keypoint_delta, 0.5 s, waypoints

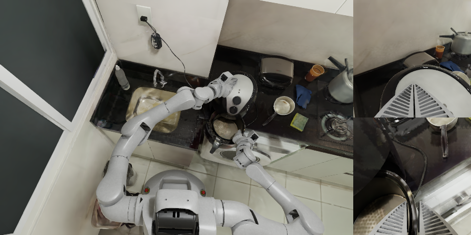R 414 1206 417, 24 74 63, 73 29 -62, 19. L 335 956 636, 68 45 58, 65 0 -76, 0. Camera 1289, 1 92 40, 100 -1 0

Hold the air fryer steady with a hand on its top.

R505496523518503490490492513 L499504500500501498500501498
